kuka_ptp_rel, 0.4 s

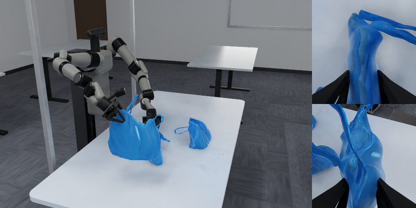R joints -21 101 -15 -81 71 18 -51, 462 -581 313, 70 25 -66, 34 -94 -1, 34. L joints -51 -25 -70 -40 45 22 -8, 496 -315 130, 33 -70 -63, -92 -40 -4, 37. Camera 1002 -1654 820, -32 88 -34, 94 34 0

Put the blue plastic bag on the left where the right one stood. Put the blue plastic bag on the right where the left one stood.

R: PTP_REL {A1 0.07, A2 -0.28, A3 0.49, A4 0.29, A5 -0.43, A6 0.37, A7 -0.29}
R: GRIP(27.4)
L: PTP_REL {A1 0.10, A2 0.04, A3 0.13, A4 -0.13, A5 -0.22, A6 0.10, A7 0.00}
L: GRIP(29.9)
